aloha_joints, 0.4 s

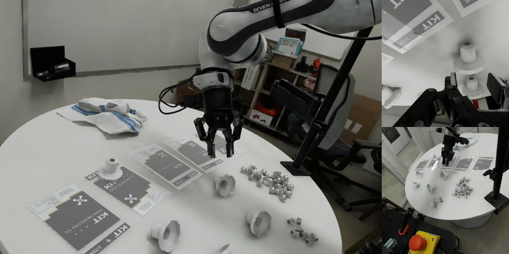R joints -35 72 32 -65 -21 95 -144, 575 -106 89, -51 30 -81, -61 -78 10, 45. Camera 380 460 403, 43 -81 -41, -80 -55 25
[-0.604, 1.258, 0.556, -1.126, -0.360, 1.659, -2.519, 0.51]

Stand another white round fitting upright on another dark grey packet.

[-0.581, 1.401, 0.565, -0.935, -0.376, 1.559, -2.708, 0.52]
